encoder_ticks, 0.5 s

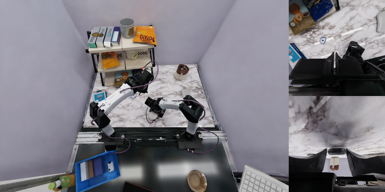R joints 53 106 59 -40 18 -99, 258 -94 18, 26 -13 -96, 47 88 1, 69. L joints -47 95 96 -57 -18 -25, 302 47 240, 60 -17 -78, -28 -96 0, 0. Camera -166 47 964, 49 0 -87, -1 -100 0
2656,3256,2724,1592,2248,924,69,1518,3126,3140,1404,1846,1764,0

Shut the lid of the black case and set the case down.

2655,3261,2722,1592,2237,920,88,1518,3126,3140,1404,1846,1764,0
